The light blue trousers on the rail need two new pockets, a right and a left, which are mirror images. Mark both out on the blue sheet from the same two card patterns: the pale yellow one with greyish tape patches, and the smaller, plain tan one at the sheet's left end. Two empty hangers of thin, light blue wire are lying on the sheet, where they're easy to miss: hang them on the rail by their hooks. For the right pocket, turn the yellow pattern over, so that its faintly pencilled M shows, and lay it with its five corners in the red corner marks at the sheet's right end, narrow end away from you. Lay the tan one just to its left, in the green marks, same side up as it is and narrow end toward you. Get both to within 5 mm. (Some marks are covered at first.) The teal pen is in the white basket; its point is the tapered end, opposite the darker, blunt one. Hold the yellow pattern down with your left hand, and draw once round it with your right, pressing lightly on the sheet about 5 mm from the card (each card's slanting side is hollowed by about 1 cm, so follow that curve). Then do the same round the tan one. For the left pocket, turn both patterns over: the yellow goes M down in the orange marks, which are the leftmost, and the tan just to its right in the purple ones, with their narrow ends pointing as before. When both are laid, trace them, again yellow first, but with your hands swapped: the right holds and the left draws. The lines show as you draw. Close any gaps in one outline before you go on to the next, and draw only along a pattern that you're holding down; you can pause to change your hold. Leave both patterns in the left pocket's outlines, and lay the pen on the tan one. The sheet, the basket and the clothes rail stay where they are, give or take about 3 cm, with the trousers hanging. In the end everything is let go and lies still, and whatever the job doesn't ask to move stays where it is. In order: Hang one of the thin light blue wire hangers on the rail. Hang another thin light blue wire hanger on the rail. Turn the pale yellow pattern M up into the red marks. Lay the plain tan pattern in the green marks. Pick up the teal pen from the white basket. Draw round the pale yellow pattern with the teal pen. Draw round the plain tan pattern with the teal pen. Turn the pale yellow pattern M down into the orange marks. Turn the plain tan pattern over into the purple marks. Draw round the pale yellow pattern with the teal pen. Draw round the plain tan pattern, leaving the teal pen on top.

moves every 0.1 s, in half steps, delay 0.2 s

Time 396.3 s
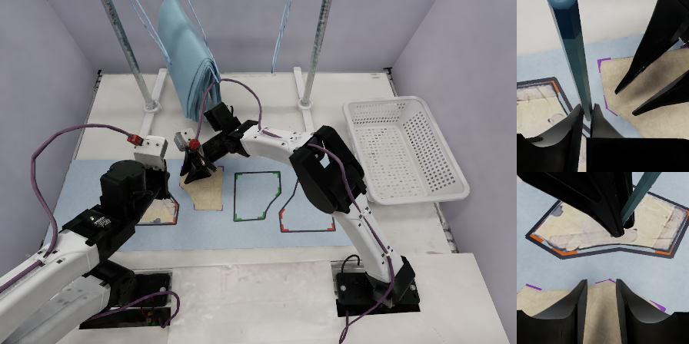C564 R455661319417526451448496586024 L448653320508549587599508486007

R540488531495502504500 L556510499520496512494
R535488529 L543512496514496509494
R529486529 L538504502519492510494
R523488525499502503500 L537496507521490509494
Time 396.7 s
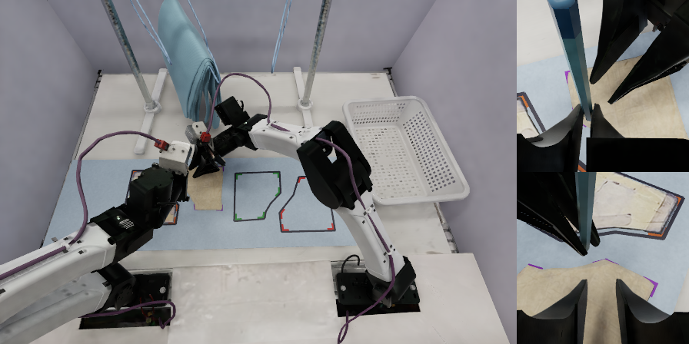C564 R459661323416525452449497586024 L458654320511545589597513481007

R518488523 L556494506522494513494
R511486522 L544488508521494509494
R510488513500500500500 L547474522526490507494
R508496503499498498500 L550470528528488506494
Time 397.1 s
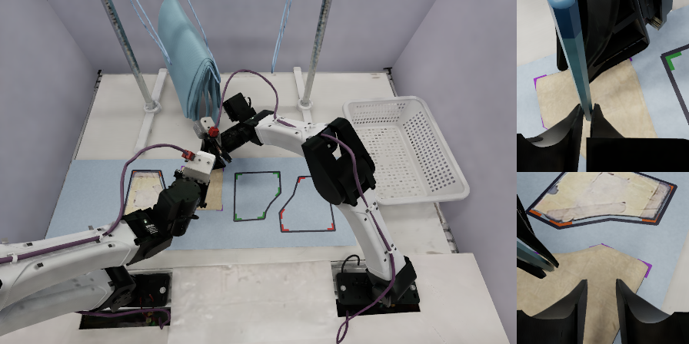C564 R463661326415524453451498587024 L469657318514542590595520476007

R508504493499496496500 L565476528529490512494
R506502493 L546480523523490510494
R502506484499494496500 L530498516517492510494
R499508477500494496500 L514516509509494512494
